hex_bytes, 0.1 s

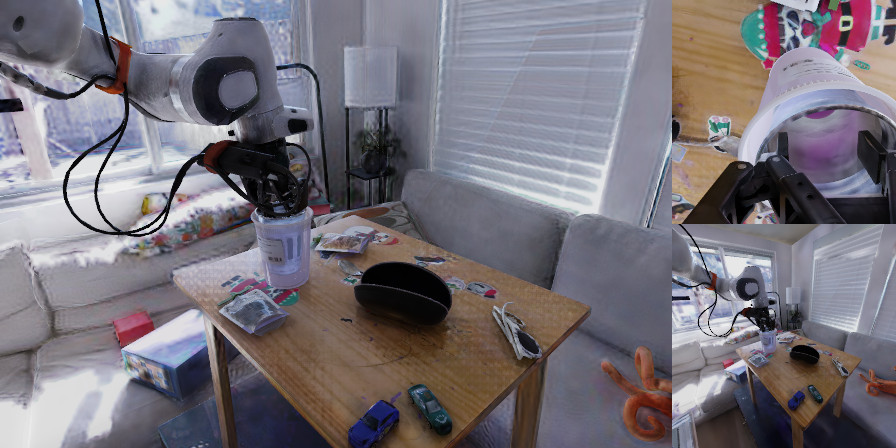R -109 291 725, 11 98 17, -83 -1 56, 56. Camera 415, -1 38 92, 100 2 0

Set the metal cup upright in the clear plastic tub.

8038028118008008005B6
